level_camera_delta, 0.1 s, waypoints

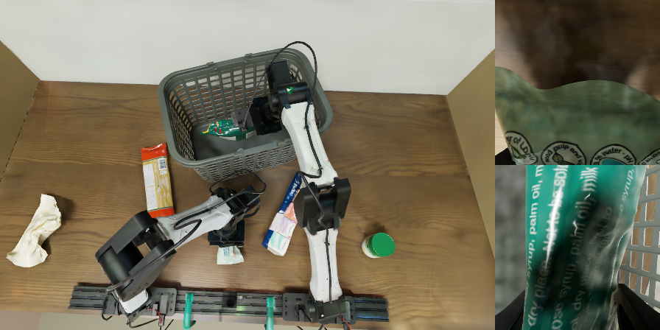R 22 725 433, -44 87 23, -27 -37 89, 52. L -53 874 99, -2 96 -28, 100 2 -2, 58. Camera 893, 0 93 38, 100 0 0

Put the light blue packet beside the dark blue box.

R500500500501500500490 L503498503501501499490
